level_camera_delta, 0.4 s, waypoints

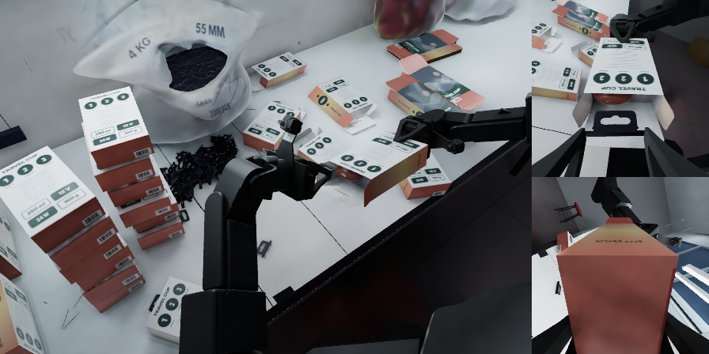R 304 592 595, -76 -10 -64, -13 -94 31, 54. L 95 518 467, 77 42 49, 63 -31 -71, 51. Camera 832, 0 75 66, 100 1 0

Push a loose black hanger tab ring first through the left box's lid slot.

R496498502501501501495 L509495500501502499497
